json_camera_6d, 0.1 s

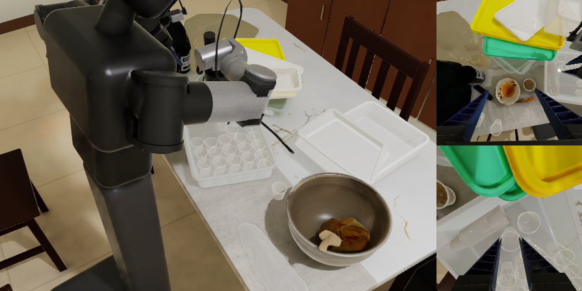R 14 -84 1427, 6 59 81, 97 16 -18, 40. L -145 -317 1478, 54 46 70, 35 64 -68, 103. Camera 978, -1 -72 -70
{"right": {"position": [0.014, -0.084, 1.427], "rotation": [0.236, -0.792, 0.563, 0.970, 0.159, -0.183], "gripper": 0.040}, "left": {"position": [-0.145, -0.317, 1.478], "rotation": [0.765, -0.615, -0.191, 0.346, 0.643, -0.684], "gripper": 0.103}}

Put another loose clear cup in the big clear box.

{"right": {"position": [0.015, -0.079, 1.431], "rotation": [0.236, -0.791, 0.565, 0.970, 0.159, -0.183], "gripper": 0.039}, "left": {"position": [-0.145, -0.317, 1.478], "rotation": [0.765, -0.615, -0.191, 0.346, 0.643, -0.684], "gripper": 0.103}}
